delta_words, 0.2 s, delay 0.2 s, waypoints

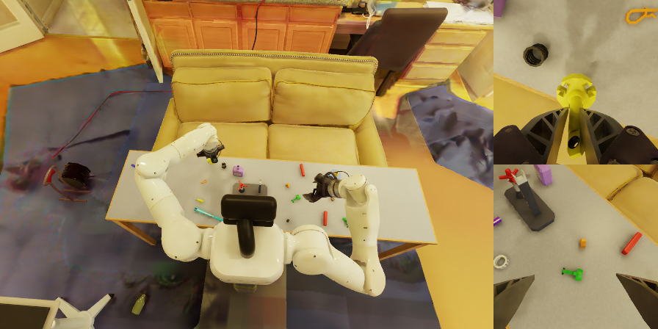R 304 1107 480, -41 83 37, 67 0 74, 85. L -201 1198 723, -9 97 22, -93 0 -37, 14. Camera 1500, 0 87 49, 100 0 0

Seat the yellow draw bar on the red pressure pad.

R right 0 tipaway 0 L right 45 up 25 near 43 cw 14 tipright 1 close 14
